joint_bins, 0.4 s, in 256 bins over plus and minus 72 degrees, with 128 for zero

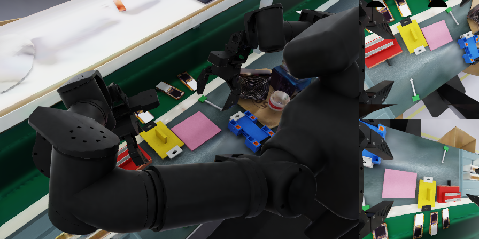R joints -56 -48 57 -134 -26 75 56, 363 -50 128, -2 44 -90, 100 3 0, 108. L joints 36 123 23 -112 34 -1 -62, 366 249 149, -12 -23 -97, -87 50 -1, 108. Camera -56 497 862, 47 -44 -77, -69 -73 0

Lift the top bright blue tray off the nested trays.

129 126 129 125 129 128 126 255 128 128 128 128 128 128 128 255
